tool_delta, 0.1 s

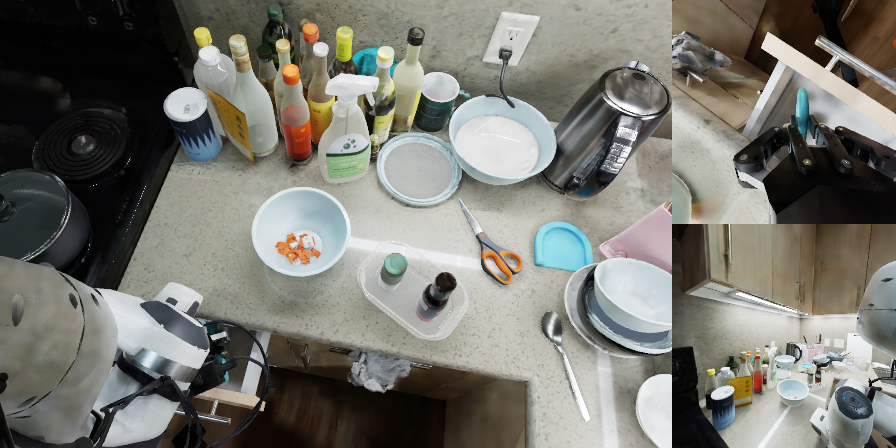R -223 862 148, 27 96 1, -90 26 -35, 20. Camera 805, 1 89 45, 100 -1 0

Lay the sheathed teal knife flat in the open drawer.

R492504518488498527480
